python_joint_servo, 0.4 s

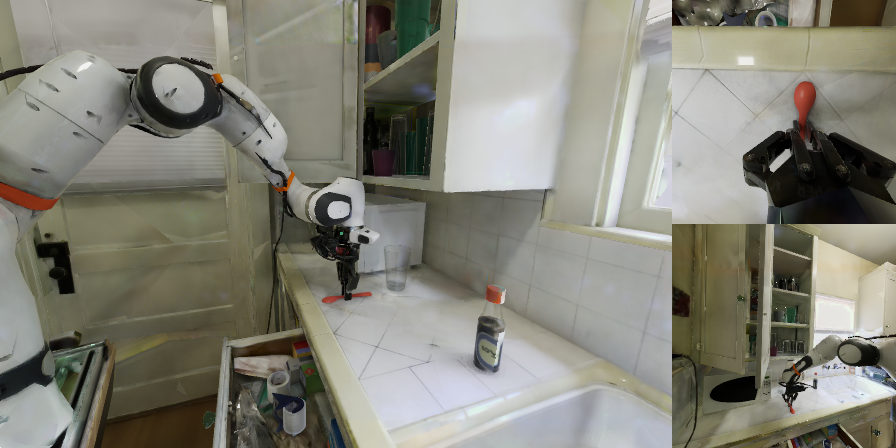R joints 6 38 -3 -96 2 134 18, 673 35 19, -2 0 -100, 30 95 -1, 19. Camera 209 -572 390, 56 80 -20, 82 -57 0
arm.servo_j([0.098, 0.670, -0.053, -1.677, 0.039, 2.338, 0.315])
arm.gripper.move(0.019)

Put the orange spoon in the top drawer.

arm.servo_j([0.090, 0.679, -0.047, -1.681, 0.047, 2.366, 0.298])
arm.gripper.move(0.000)
